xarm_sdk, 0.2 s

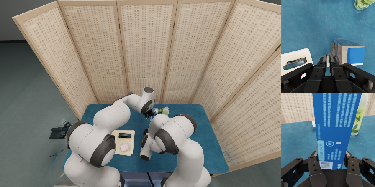R 435 -76 68, 89 -18 -41, -20 -98 0, 45. L 459 -28 260, 0 1 -100, -21 -98 -1, 6. Camera -101 -14 1144, 68 5 -73, 5 -100 -2
right.set_servo_cartesian([435.5, -76.3, 68.3, -179.8, -65.9, -11.8])
right.set_gripper_position(448)
left.set_servo_cartesian([458.7, -27.6, 260.3, -179.6, 0.0, -12.0])
left.set_gripper_position(64)

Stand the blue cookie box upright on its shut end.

right.set_gripper_position(46)
left.set_servo_cartesian([457.8, -53.5, 256.5, -179.9, 0.1, -11.5])
left.set_gripper_position(0)
